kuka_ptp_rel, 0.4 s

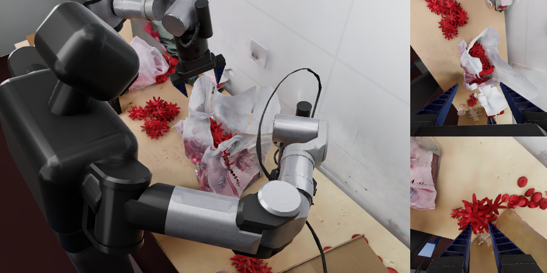R joints -74 -66 63 -87 -83 87 -80, 423 -303 189, 5 -6 -100, 48 -87 8, 38. L joints -93 54 -58 -95 89 97 -50, 428 109 326, 17 1 -98, 95 -25 16, 102. Camera -114 -619 1141, 40 52 -75, 80 -61 0

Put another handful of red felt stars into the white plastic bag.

R: PTP_REL {A1 -5.95, A2 -0.44, A3 -7.48, A4 -11.32, A5 -4.49, A6 7.37, A7 -0.23}
R: GRIP(0.0)
L: PTP_REL {A1 9.00, A2 16.19, A3 2.71, A4 -7.67, A5 5.08, A6 -2.43, A7 7.78}
L: GRIP(103.4)
